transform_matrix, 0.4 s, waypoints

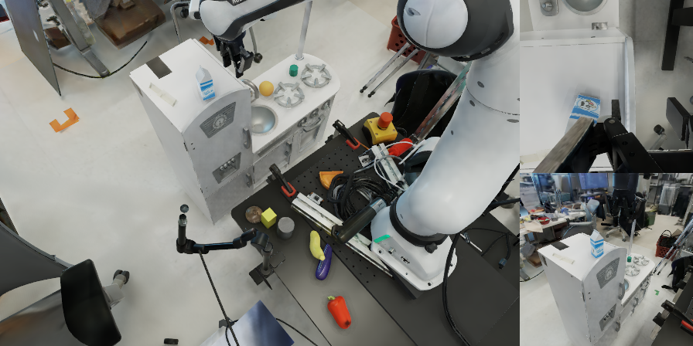R 580 120 584, 0 0 -100, -100 -10 0, 49. Camera -15 457 1281, 37 -27 -89, -58 -82 0
matrix: 0.097 -0.995 -0.001 0.580 -0.995 -0.097 -0.003 0.120 0.003 0.001 -1.000 0.584; gripper: 0.049

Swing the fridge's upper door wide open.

matrix: 0.096 -0.995 0.002 0.581 -0.995 -0.096 -0.003 0.122 0.004 -0.001 -1.000 0.492; gripper: 0.044
